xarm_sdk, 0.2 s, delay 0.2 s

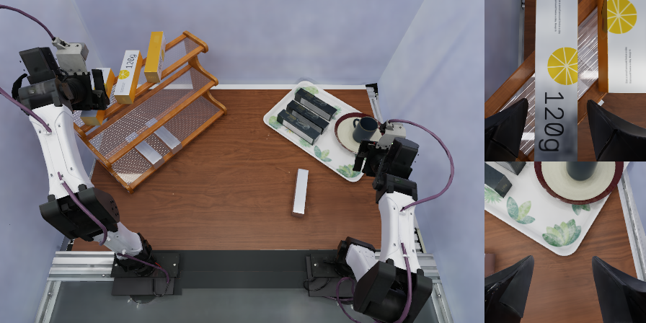R 286 -382 180, 81 -13 -57, -16 -99 0, 67. L 388 427 338, 77 2 -63, 2 -100 -2, 66. Camera -168 16 966, 49 -1 -87, 0 -100 1
right.set_servo_cartesian([285.9, -382.3, 179.8, -179.8, -55.2, -9.5])
right.set_gripper_position(662)
left.set_servo_cartesian([387.8, 427.4, 337.9, -178.6, -50.6, -0.1])
left.set_gripper_position(646)

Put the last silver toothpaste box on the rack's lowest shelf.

right.set_servo_cartesian([286.1, -382.3, 179.9, -179.8, -55.2, -9.4])
right.set_gripper_position(664)
left.set_servo_cartesian([334.4, 407.1, 417.9, -179.8, -52.0, -0.2])
left.set_gripper_position(655)
